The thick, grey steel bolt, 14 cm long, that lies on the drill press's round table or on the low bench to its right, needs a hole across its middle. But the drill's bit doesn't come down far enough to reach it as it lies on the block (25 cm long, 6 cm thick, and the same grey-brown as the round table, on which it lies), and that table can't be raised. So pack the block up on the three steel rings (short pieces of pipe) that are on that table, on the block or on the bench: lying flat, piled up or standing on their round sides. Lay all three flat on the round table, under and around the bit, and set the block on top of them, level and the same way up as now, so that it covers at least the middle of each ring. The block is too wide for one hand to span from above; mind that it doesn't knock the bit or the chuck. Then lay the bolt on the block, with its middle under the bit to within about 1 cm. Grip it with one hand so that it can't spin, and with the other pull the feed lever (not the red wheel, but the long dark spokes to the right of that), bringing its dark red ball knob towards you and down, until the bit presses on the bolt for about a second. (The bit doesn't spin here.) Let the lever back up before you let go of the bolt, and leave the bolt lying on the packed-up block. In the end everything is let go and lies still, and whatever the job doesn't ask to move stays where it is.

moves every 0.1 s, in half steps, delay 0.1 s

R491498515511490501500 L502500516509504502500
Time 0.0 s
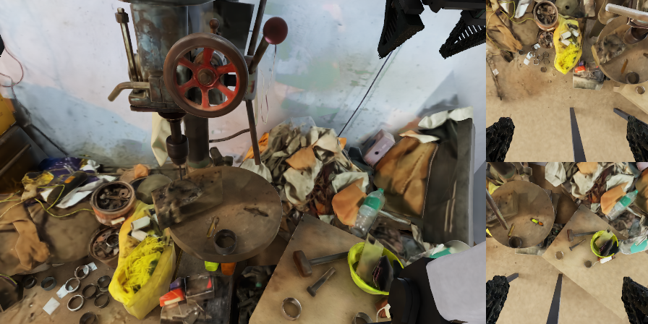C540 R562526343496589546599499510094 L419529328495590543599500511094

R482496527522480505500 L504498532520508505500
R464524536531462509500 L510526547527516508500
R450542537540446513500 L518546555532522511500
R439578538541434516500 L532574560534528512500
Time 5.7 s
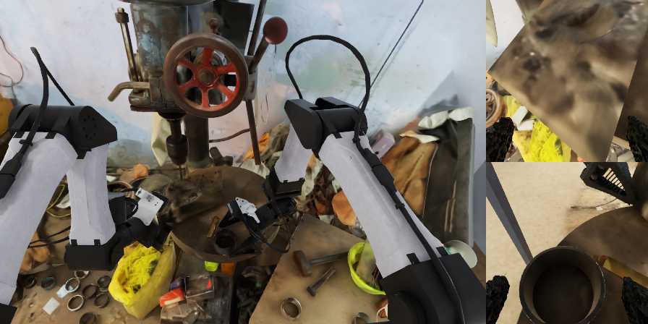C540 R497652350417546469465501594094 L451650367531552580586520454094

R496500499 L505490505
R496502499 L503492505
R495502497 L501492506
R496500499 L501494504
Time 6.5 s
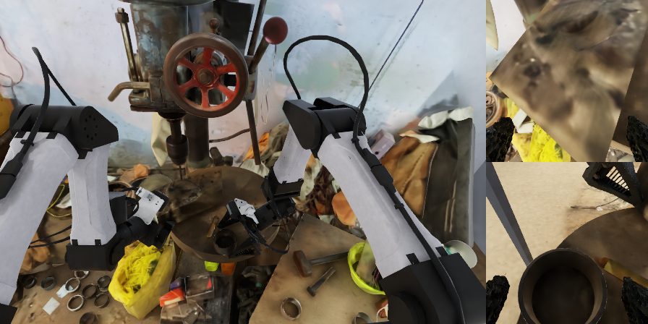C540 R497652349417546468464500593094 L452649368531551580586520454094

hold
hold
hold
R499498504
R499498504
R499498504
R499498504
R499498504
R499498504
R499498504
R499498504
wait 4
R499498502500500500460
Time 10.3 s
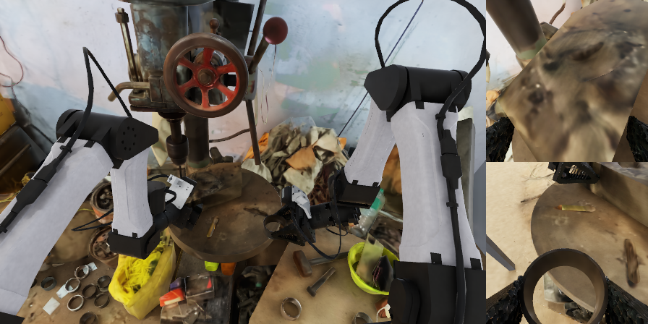C540 R531640354416552515519502598061 L472646383531540586588522458094

R505488505505504503490 L576548506490520500500
R503488505507502502490 L573552504486520501500
R501488506507502502490 L575554502484520504500
R503488505507502502490 L578556499483520504500
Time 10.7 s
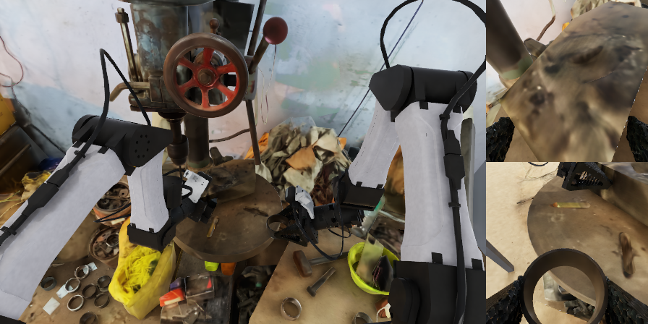C540 R531640354416552515520503598061 L482646389536537586586522454094

R504488507507502502490 L580556498483522504500
R504488507509502502490 L581556496483522504500
R502488508507502502490 L581556496483522504500
R500490508507500502490 L581556494483524506500
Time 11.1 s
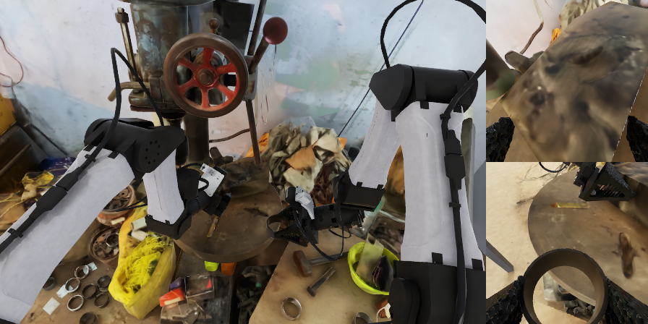C540 R531639354416552516520502598061 L493645395541537583583522449094

R500492506 L583556494483524506500
R501494504 L576552489485522506500
R500496502 L569550487486520503500
R500496500 L553548481488518503500
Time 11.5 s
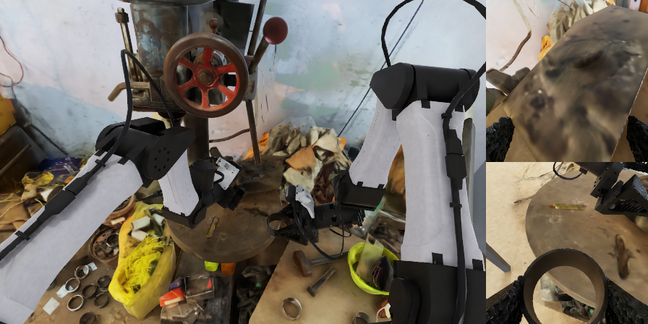C540 R531639354417552517521501598061 L503644400545537581580522445094

R498496500 L540542478492516502500
R498496500 L526544473491514504500
L521548470491512504500
L519548470491512504500
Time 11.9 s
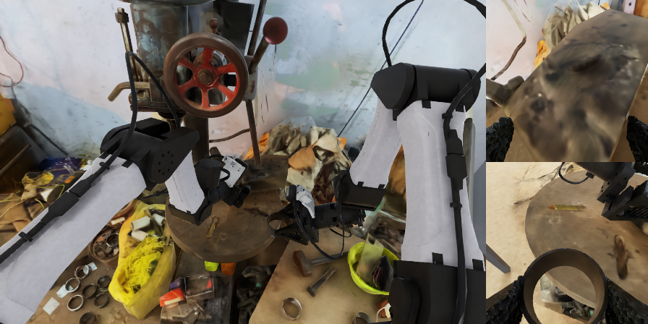C540 R531639354416551517521501598061 L505643401547536581580522444094

L519548470491512504500
L519546470491512504500
L519548470491512504500
L517546469489512505500
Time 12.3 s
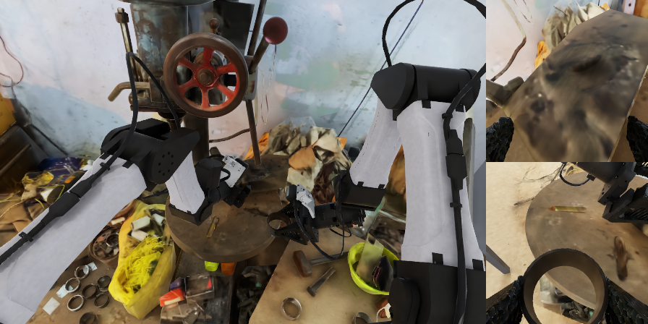C540 R531638355416551517520500598061 L506644401547535581579523444094

L515546469489510505500
L511544468486508503500
L509544471486508503500
L507544471484508504500
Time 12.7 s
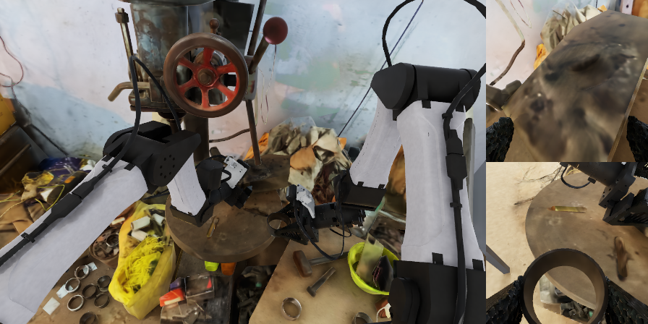C540 R531638355416551517520500598061 L507644401548534581578524443094

L505542472484506504500
L505542472484506504500
L503542472484506502500
L503542472484506502500
L503542472484506504500
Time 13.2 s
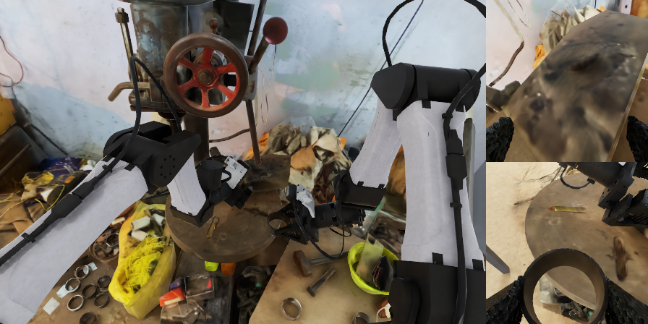C540 R531638355416551517520500598061 L507644401549534581578524443094

L502514477492506500500
L503488479498506499500
L491470465501506498500
L483450459503504495500
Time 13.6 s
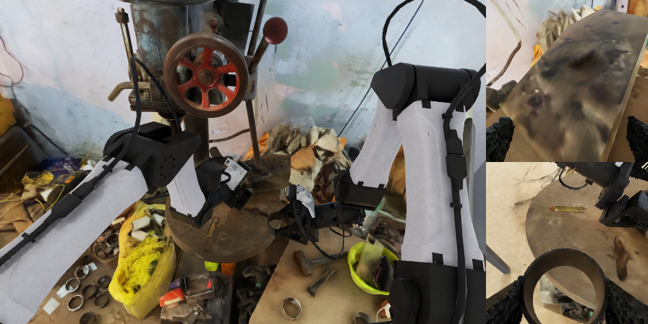C540 R531638355416551517520500598061 L507646397551536578576523439094

R502502510503504497490 L470430446509500494500
R505502521507506494490 L454384466524494488500
R502498543516520488490 L432388451515494494500
R499496562522534482490 L421394439506496499500
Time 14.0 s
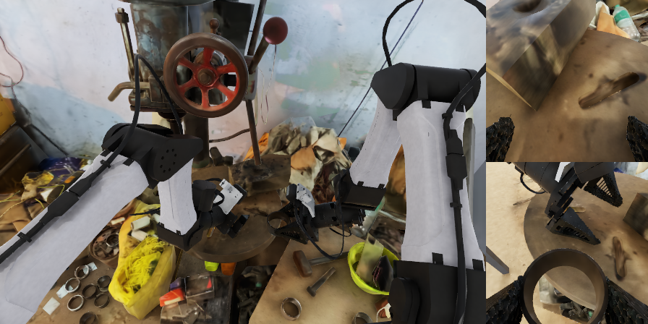C540 R531638356416551520523499597061 L504653374556549567570515430094

R475480564524564482490 L413378439498500499500
R446464563526588481490 L404362454495502497500
R423472548517606479490 L392352471500504494500
R411480539513626478490 L385364471499508494500
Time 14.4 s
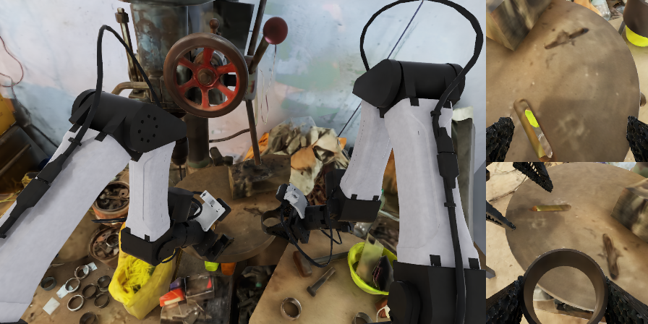C540 R524639356428559536541494591061 L492643353560560553565502424094

R401490525516636480490 L370392477500510490500
R408500511521638484490 L359414482501512487500
R405484542534634504490 L349442490501508481500
R389466567547628521490 L346462487499508480500
